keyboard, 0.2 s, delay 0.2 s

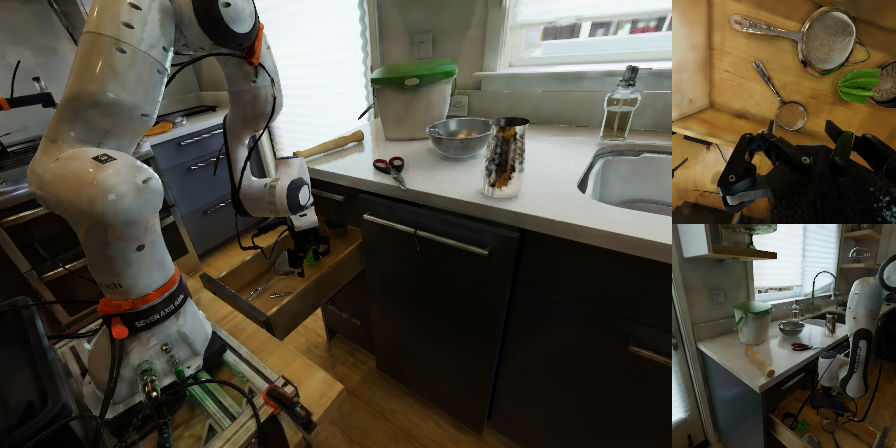R -162 610 795, -1 100 -8, 43 8 90, 89. Camera 368, -7 50 86, 99 13 0

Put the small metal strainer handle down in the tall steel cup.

> f12 s1 l1
